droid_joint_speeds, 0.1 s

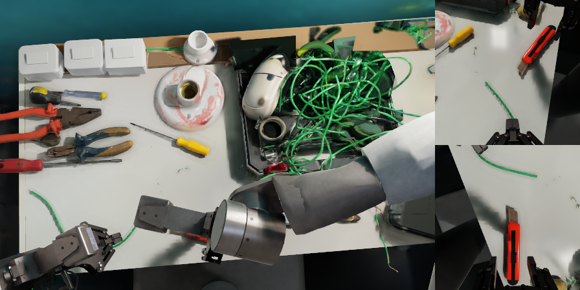R joints 84 23 -111 -129 127 47 -52, 166 8 65, -2 19 -98, 96 -28 -7, 44. L joints 66 34 -23 -134 1 6 -55, 167 180 41, 28 -68 -68, -93 -38 0, 0. Camera 152 -1 970, 19 0 -98, -2 -100 0

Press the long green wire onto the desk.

[-0.07, 0.01, -0.04, 0.03, -0.05, -0.01, 0.00, 0.39, -0.08, 0.01, 0.13, 0.03, 0.04, 0.03, 0.03, 1.00]
